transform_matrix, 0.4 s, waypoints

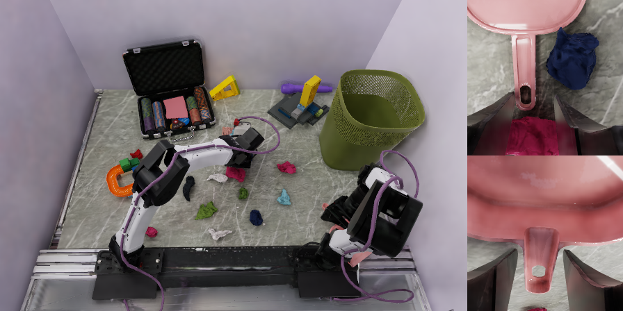R 141 -348 31, -22 18 -96, -53 80 27, 49. L 355 -36 30, 58 -4 -81, -9 -100 -1, 42. Camera -180 9 947, 52 -3 -85, -2 -100 3
right matrix: -0.818 -0.533 -0.216 0.141 -0.570 0.801 0.183 -0.348 0.075 0.273 -0.959 0.031; gripper: 0.049
left matrix: 0.811 -0.086 0.579 0.355 -0.076 -0.996 -0.043 -0.036 0.580 -0.009 -0.814 0.030; gripper: 0.042

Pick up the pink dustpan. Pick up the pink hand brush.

right matrix: -0.817 -0.537 -0.208 0.143 -0.572 0.800 0.183 -0.348 0.068 0.268 -0.961 0.031; gripper: 0.011
left matrix: 0.822 -0.089 0.563 0.338 -0.086 -0.996 -0.033 -0.026 0.563 -0.021 -0.826 0.019; gripper: 0.043
